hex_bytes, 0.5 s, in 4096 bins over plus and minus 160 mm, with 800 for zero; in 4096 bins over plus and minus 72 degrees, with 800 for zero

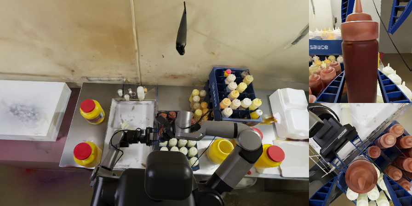R 84 997 317, -24 95 20, 68 1 74, 83. L 68 1083 326, 99 -12 0, -1 -1 -100, 54. Camera 1359, 2 88 47, 100 -2 0

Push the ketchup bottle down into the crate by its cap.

8548008447FA7FF7FFDAF800805801800800800DF2
